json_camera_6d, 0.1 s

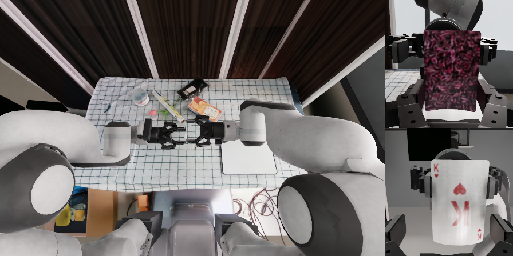R -21 11 672, -100 0 0, 0 92 -40, 83. L -46 36 699, 100 2 0, -1 91 -42, 51. Camera 865, 0 -40 -92
{"right": {"position": [-0.021, 0.011, 0.672], "rotation": [-0.003, 0.401, 0.916, -0.001, 0.916, -0.401], "gripper": 0.083}, "left": {"position": [-0.046, 0.036, 0.699], "rotation": [0.008, -0.424, -0.906, -0.015, 0.905, -0.424], "gripper": 0.051}}

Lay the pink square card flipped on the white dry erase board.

{"right": {"position": [-0.021, 0.011, 0.673], "rotation": [-0.003, 0.401, 0.916, -0.002, 0.916, -0.401], "gripper": 0.083}, "left": {"position": [-0.043, 0.027, 0.704], "rotation": [-0.001, -0.401, -0.916, 0.005, 0.916, -0.401], "gripper": 0.011}}
